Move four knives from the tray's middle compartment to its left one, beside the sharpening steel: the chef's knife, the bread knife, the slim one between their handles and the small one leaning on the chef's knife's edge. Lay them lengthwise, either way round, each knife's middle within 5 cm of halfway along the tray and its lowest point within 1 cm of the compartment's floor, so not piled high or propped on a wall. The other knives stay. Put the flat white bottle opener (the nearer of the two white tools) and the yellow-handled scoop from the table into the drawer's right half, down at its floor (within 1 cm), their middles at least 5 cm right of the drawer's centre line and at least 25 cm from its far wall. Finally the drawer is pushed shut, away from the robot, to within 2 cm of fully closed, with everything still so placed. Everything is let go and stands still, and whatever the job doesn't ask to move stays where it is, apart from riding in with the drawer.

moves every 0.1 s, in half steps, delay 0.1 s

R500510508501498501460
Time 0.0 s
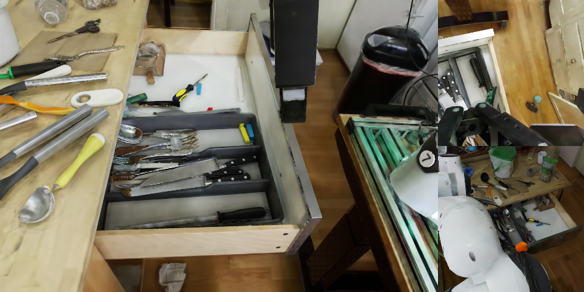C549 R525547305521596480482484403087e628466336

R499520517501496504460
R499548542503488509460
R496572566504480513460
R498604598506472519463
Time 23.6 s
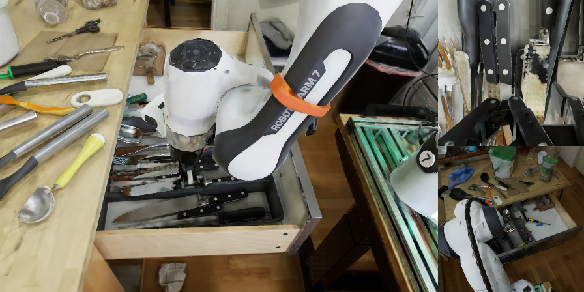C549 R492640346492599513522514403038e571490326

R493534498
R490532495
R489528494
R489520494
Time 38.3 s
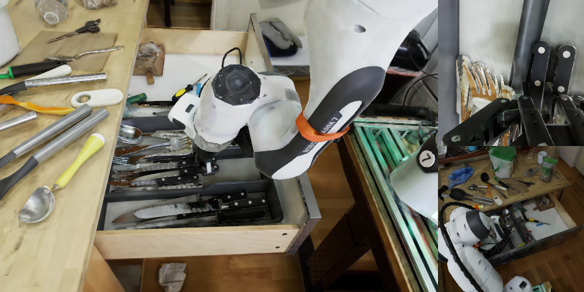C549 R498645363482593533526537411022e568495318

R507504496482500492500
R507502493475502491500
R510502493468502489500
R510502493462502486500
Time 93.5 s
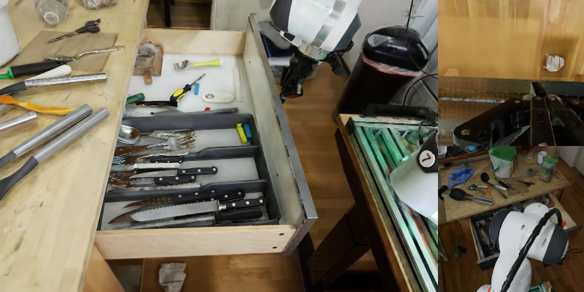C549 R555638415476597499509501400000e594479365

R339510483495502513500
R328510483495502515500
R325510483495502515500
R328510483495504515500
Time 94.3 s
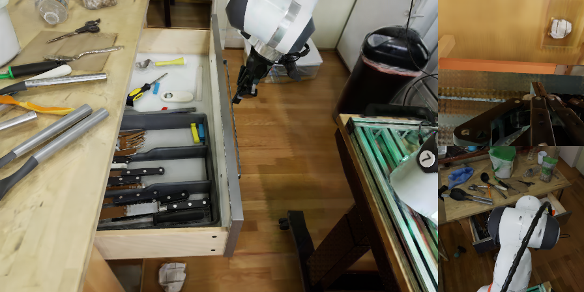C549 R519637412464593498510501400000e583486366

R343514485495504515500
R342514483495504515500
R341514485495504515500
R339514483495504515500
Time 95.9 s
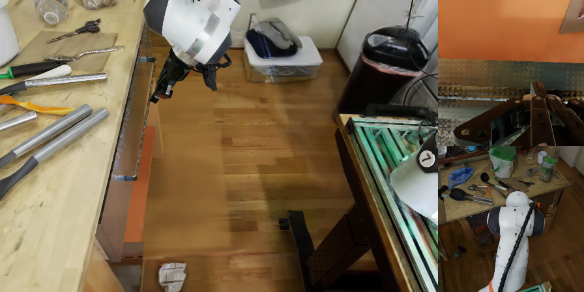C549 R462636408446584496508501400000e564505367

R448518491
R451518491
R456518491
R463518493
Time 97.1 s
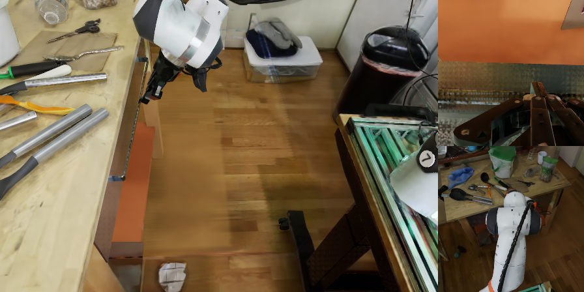C549 R457638408446584496508500400000e561509366

R489504491
R500500500500500500500
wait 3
R513500502
R525500501
R562490505500500500540
R597480507500500500540
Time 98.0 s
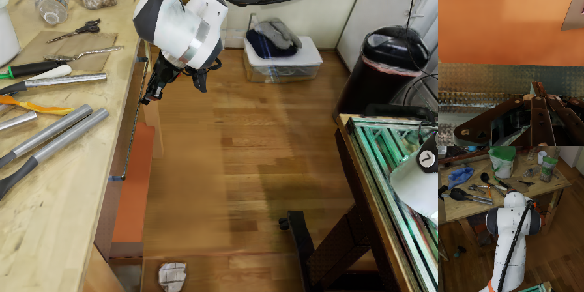C549 R458639409446584496507500400002e562508367

R626458506500500500540
R640432500501498499540
R623426491501498499540
R605430481501496499540
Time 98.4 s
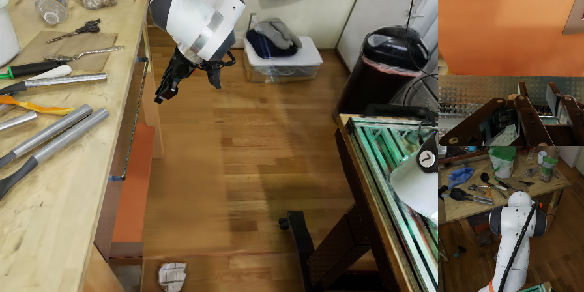C549 R471633414445584498506501400041e568501368

R579452470500496497540
R560474468499496499540
R548488469499496499534
R542496475499496499525
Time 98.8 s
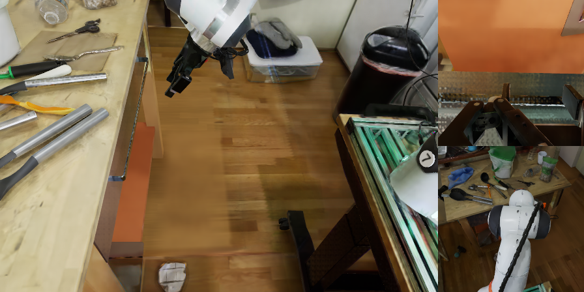C549 R475629413446584498506501400071e572496368

R539496480499496499517
R536494483499496499508
R533492486
R526494487
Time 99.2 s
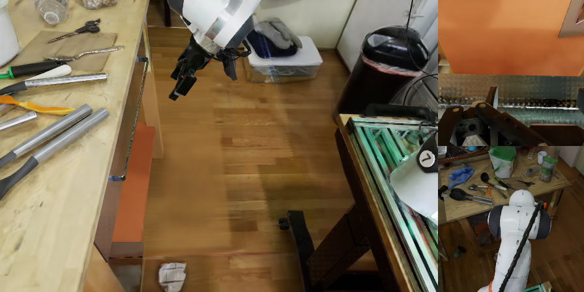C549 R477629411446584497507501400088e573494367

R517496489
R509500492
R502504496
R497504500
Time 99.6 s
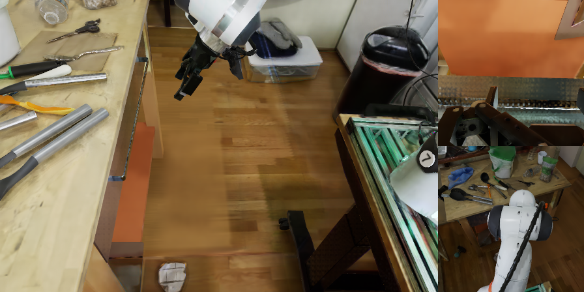C549 R480628410446584496508500400088e575492367

R497504503
R496504504
R496504504
R496504504
R496504504
R496504504
R496504504
R496504504
R496504504
R496504504
R497504503
R497504503
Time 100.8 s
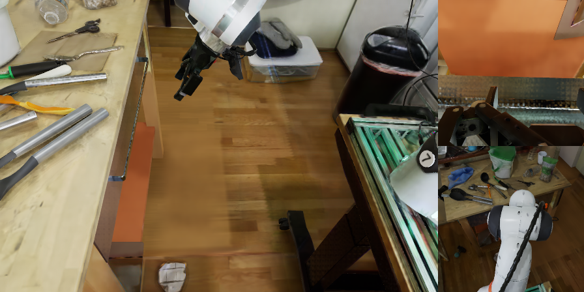C549 R480628410446584496508500400088e575492367

R500504503
hold
hold
hold
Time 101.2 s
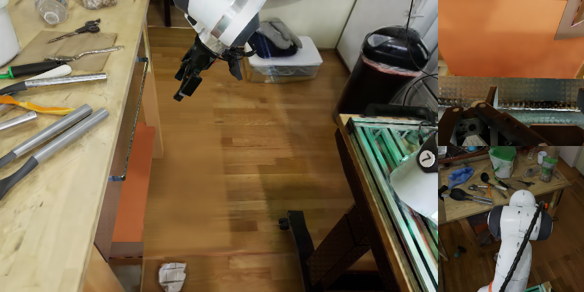C549 R480628410446584496508500400088e575493367

hold
hold
hold
hold
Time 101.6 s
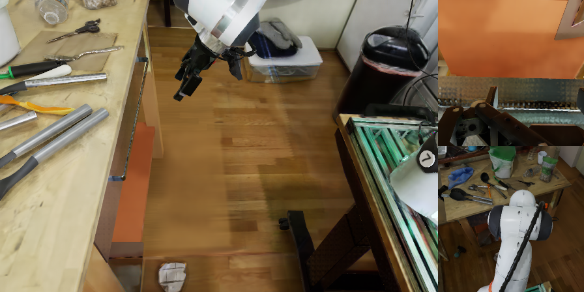C549 R480628410446584496508500400088e575493367

hold
hold
hold
hold
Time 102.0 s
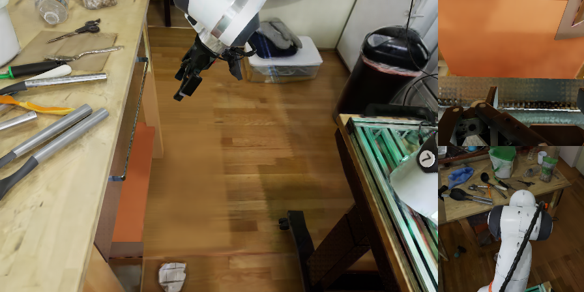C549 R480628410446584496508500400088e575493367

hold
hold
hold
hold
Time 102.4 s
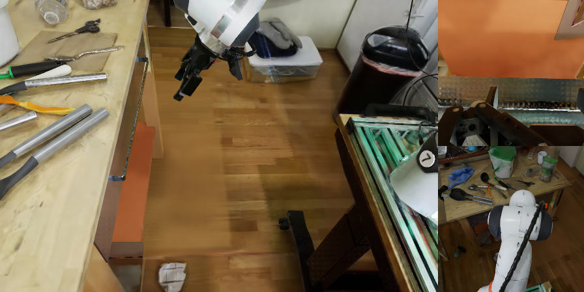C549 R480628410446584496508500400088e575493367

done
